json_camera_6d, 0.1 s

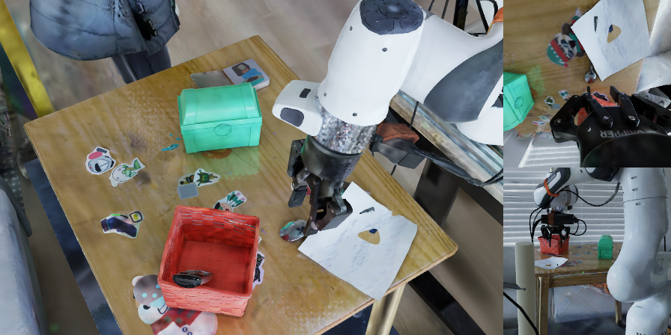R 77 70 852, -21 69 70, 36 71 -60, 50. Camera 783, 1 -62 -78
{"arm": {"position": [0.077, 0.070, 0.852], "rotation": [0.910, -0.126, 0.395, 0.359, 0.715, -0.600], "gripper": 0.050}}

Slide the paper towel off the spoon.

{"arm": {"position": [0.081, 0.059, 0.862], "rotation": [0.921, -0.121, 0.370, 0.333, 0.734, -0.591], "gripper": 0.049}}
